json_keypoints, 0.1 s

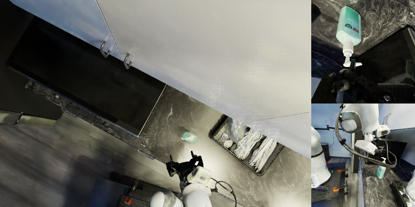R 447 -67 235, 52 30 -80, -48 88 2, 87. Camera 490 60 1551, 10 3 -99, 29 -96 0
{"arm": {"points": [384.9, -103.0, 331.6, 472.3, -113.6, 234.0, 421.0, -19.6, 236.7]}}

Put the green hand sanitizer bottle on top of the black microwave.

{"arm": {"points": [419.2, -147.3, 330.6, 510.1, -156.4, 236.1, 456.4, -63.7, 236.3]}}
